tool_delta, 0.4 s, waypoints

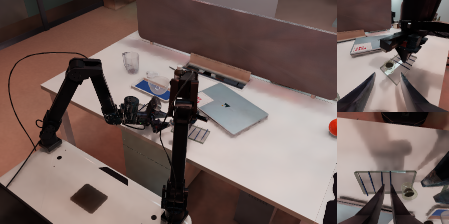R 83 896 1002, 0 100 0, -87 0 50, 14. L 2 888 1039, 95 23 19, 20 0 -98, 56. Camera 940, 0 63 78, 100 0 0

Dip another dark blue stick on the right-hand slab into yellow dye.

R487484504500500505501 L500500500500501500501
